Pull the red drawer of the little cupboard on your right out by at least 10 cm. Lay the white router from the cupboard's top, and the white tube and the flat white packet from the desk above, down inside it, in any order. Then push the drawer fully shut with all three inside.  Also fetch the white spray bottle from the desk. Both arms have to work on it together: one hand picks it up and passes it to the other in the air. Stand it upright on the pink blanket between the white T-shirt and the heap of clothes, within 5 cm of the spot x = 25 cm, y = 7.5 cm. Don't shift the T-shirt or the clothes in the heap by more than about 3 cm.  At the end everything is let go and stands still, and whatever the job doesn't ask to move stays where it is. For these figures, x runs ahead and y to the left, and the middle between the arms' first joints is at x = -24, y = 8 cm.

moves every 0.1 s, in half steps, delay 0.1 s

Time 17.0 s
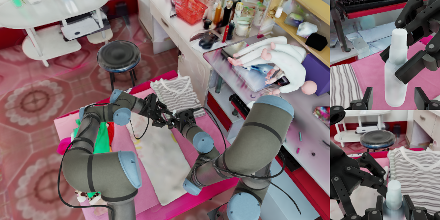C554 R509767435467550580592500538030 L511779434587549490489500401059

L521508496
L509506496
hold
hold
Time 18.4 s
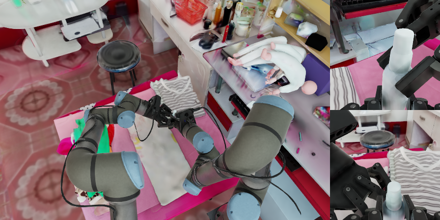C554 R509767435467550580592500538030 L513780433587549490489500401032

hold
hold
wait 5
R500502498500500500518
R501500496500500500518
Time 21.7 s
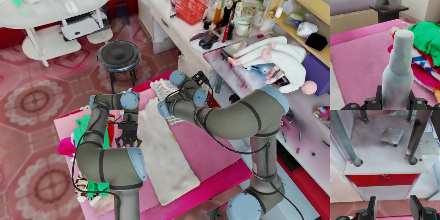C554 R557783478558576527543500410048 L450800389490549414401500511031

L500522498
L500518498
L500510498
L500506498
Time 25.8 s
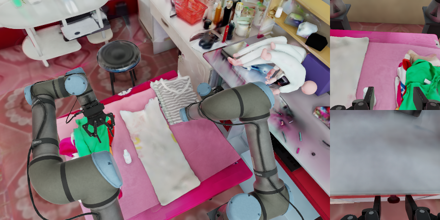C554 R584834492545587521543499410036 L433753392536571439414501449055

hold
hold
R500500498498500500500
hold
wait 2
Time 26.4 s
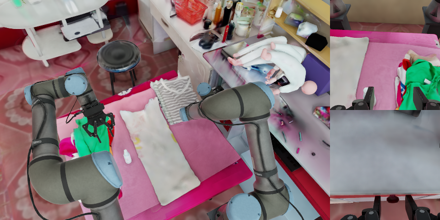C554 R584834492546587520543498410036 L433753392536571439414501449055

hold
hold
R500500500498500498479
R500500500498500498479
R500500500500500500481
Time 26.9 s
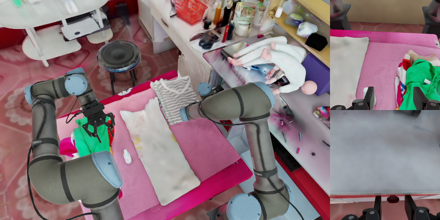C554 R584834492546586520543497410018 L433753392536571439414501449055

hold
hold
hold
hold
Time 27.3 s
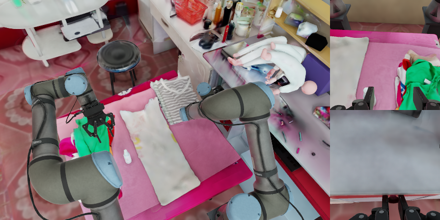C554 R584834492546587520543498410016 L433753392536571439414501449055

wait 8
R495502497499500506500
R487502493497500512500
R476502489491500521500
R468502485489500524500
R467502483487500524500
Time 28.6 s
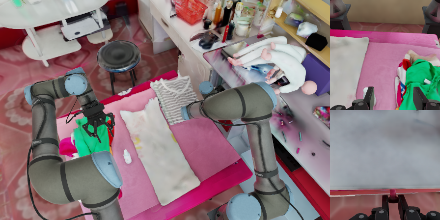C554 R581834491536592517543499410016 L433753392536571439414501449055

R467502483487500522500
R467502483488500520500
R467502483490500520500
R467502483490500518500
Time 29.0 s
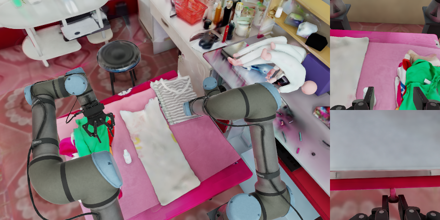C554 R574834488522597509543499410016 L433753392536571439414501449055

R469502483488500516500
R469502483487500514500
R469502483489500514500
R469502483489500514500
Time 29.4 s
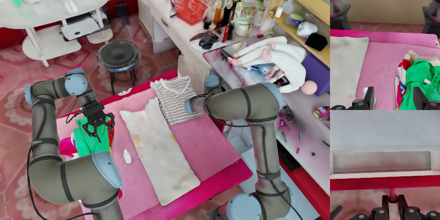C554 R569834485514599503543497410016 L433753392536571439414501449055

R469502483489500514500
R469502483489500512500
R469502483489500512500
R469502483489500512500
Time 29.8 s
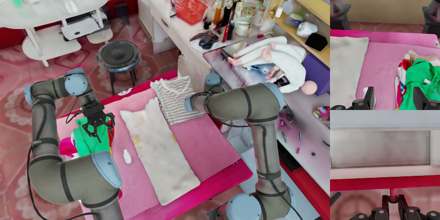C554 R563834482505600496543495410016 L433753392536571439414501449055

R467502483489502512500
R474502486492502510500
R480502488492502507500
R489502494
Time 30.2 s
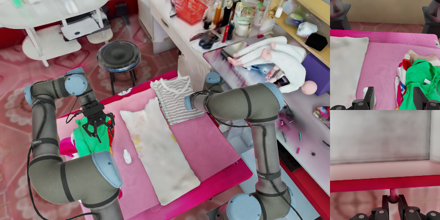C554 R559834480499600491543493410016 L433753392536571439414501449055

R497502495
hold
hold
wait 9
R500502498500500500540
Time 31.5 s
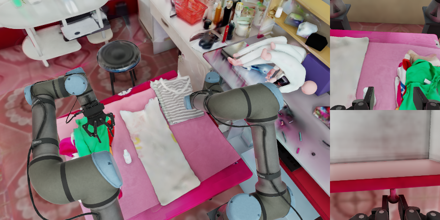C554 R558834480499600491543493410016 L433753392536571439414501449055

R500500498500500500540
R502482500504498499540
R505462507510498500540
R517442518521502490540
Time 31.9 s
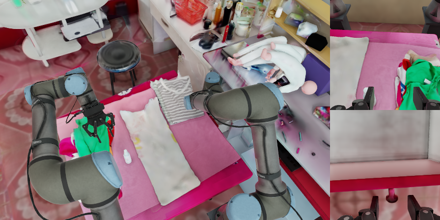C554 R559831480499600493544494410054 L433753392536571439414501449055

R527438526525506479534
R549446539532512454522
R561456548534516438510
R574466557534526427500
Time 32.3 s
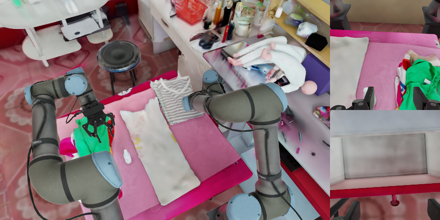C554 R568821487529595513536502407087 L433753392536571439414501449055

R580468558532530427500
R588476558527536430500
R594480557524540434500
R595488545521538449500
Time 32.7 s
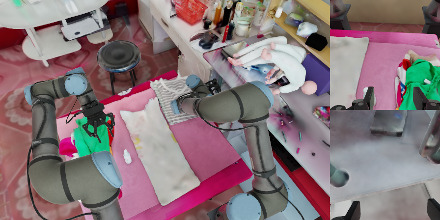C554 R583816496566573516518506402087 L433753392536571439414501449055

R593494532519534459500
R591502515514526474500
R588506511512522482500
R580510507504518489500
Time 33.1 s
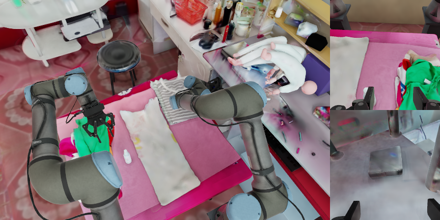C554 R601816501582556508500514401087 L433753392536571439414501449055

R576510508498516489500
R570510515488514491500
R568512517483514492500
R553510520479508491500
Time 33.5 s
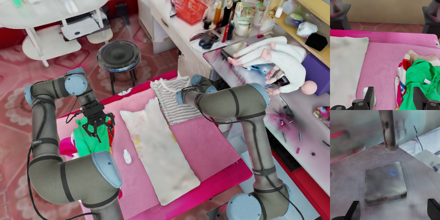C554 R612817503585552498493508401087 L433753392536571439414501449055

R541510517479502491500
R522504513485498495500
R511502506494500499500
hold
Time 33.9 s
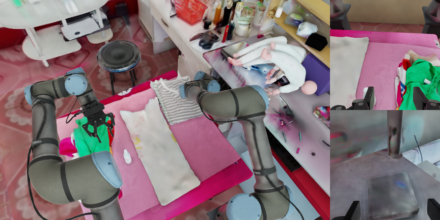C554 R617818505587549492492499400087 L433753392536571439414501449055

hold
hold
R511504498
R521506496500502498500
R531508496499504496500
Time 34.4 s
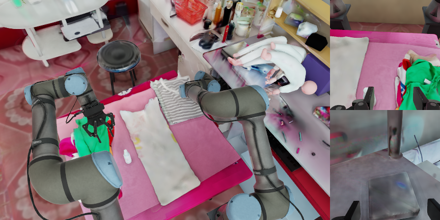C554 R620819505587548492491499400087 L433753392536571439414501449055

R536510495499506496500
R527514498
R516518499
R506520501
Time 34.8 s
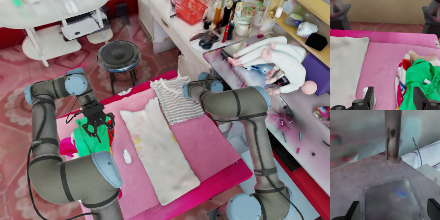C554 R624821504588547490489499401087 L433753392536571439414501449055

R506520501
R506516501
R504514499
R502506500
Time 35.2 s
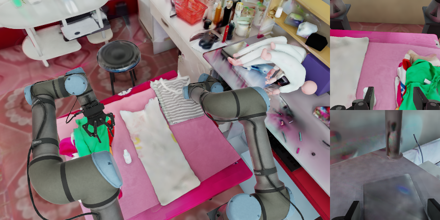C554 R625824504588547490489499401087 L433753392536571439414501449055

hold
hold
hold
R500502500500500500460
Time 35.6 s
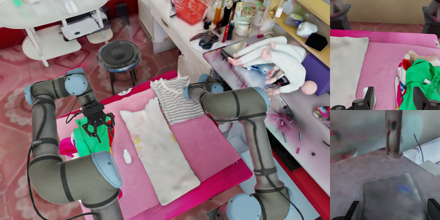C554 R625824504588547490489499401087 L433753392536571439414501449055

R500502500500500500460
R500500500500500500460
R500500500500500500460
R500500500500500500460
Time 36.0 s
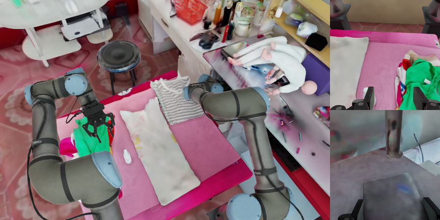C554 R625825504588547490489499401077 L433753392536571439414501449055

R500500500500500500460
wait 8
R500490502500498498490
R499480504503496497490
R489470506505496497490
R476464505506498499490
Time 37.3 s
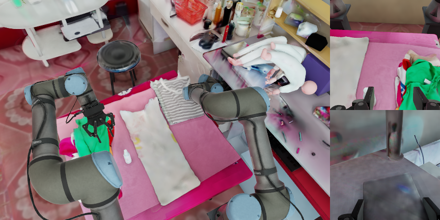C554 R624822505589546492490501400077 L433753392536571439414501449055

R455470501509496504490
R440476493513494507490
R427480488514488511490
R426480484512488511490
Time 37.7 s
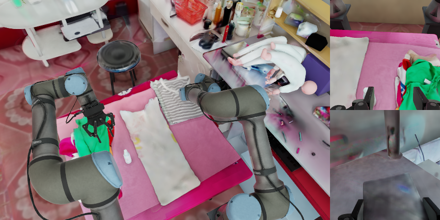C554 R613818503587550499495508400077 L433753392536571439414501449055

R421482479508482512490
R416480480503482513490
R408480478494474519490
R402478479489470522490
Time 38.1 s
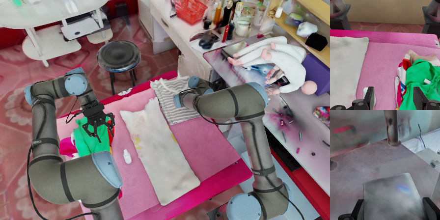C554 R598815499581558510507508401077 L433753392536571439414501449055

R400484479483466531490
R400488479480468535490
R408498482476470546490
R414504484476472554490
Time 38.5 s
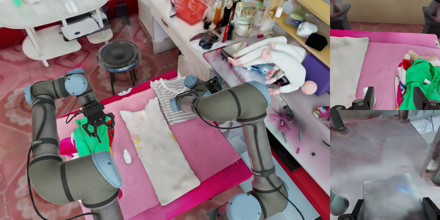C554 R580815496561578516527499404077 L433753392536571439414501449055

R429514489475476560490
R440522491475480560490
R461540502479486549490
R476552509485488540490
